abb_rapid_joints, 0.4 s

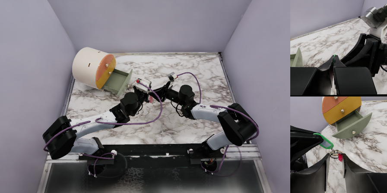R joints 34 85 32 52 -24 27, 295 -7 192, 54 84 -3, 73 -49 -48, 30. L joints -56 73 38 34 -25 0, 290 16 250, 87 -50 -2, -50 -87 0, 2. Camera -173 44 954, 50 -1 -87, -2 -100 0
T_ROB_R: MoveAbsJ [34.0,85.2,31.6,52.1,-23.5,27.5], vmax, fine, tool0;
T_ROB_R: g_MoveTo 29.7;
T_ROB_L: MoveAbsJ [-55.9,73.4,38.1,33.9,-25.1,0.0], vmax, fine, tool0;
T_ROB_L: g_MoveTo 2.4;

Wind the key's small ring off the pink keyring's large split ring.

T_ROB_R: g_MoveTo 19.5;
T_ROB_L: MoveAbsJ [-55.8,73.6,37.9,34.4,-25.7,0.1], vmax, fine, tool0;
T_ROB_L: g_MoveTo 0.0;
